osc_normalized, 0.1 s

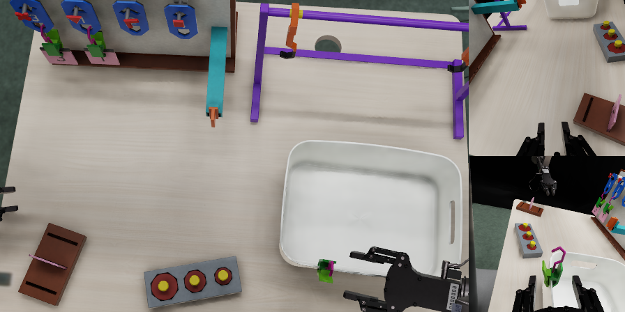R 206 -161 131, 17 95 -25, 96 -10 26, 49. L 290 374 90, 28 -82 -50, -96 -24 -15, 22. Camera 124 9 975, 28 2 -96, 7 -100 0

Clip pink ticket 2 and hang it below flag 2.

[0.000, 0.000, 0.000, 0.000, 0.000, 0.000, -0.43, -0.074, -0.005, -0.008, 0.046, 0.031, -0.082, 0.37]
